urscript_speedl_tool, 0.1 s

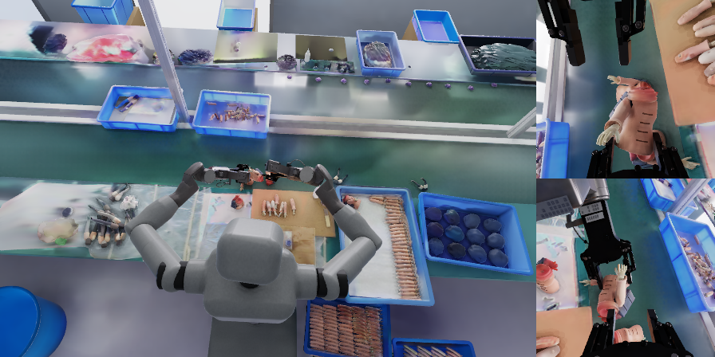R 21 1160 696, -70 57 43, 23 -39 89, 40. L -65 1233 719, 68 64 36, -9 56 -83, 48. Camera 1328, 2 87 49, 100 -2 0

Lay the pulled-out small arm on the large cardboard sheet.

speedl(in_tool([0.000, -0.003, 0.022, 0.00, 0.00, 0.00]), a=5) # right
rq_move(115) # right
speedl(in_tool([0.026, -0.019, 0.025, 0.05, 0.07, 0.08]), a=5) # left
rq_move(236) # left
